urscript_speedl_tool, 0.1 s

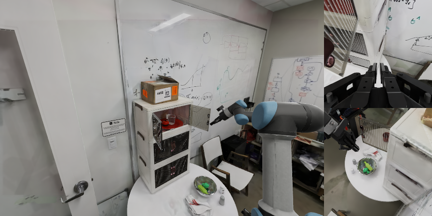R 438 483 1041, -52 73 43, 64 1 77, 8. Camera 1107, 0 31 95, 100 1 0

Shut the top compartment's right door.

speedl(in_tool([0.202, 0.043, -0.089, 0.20, 0.08, -0.22]), a=5)
rq_move(254)
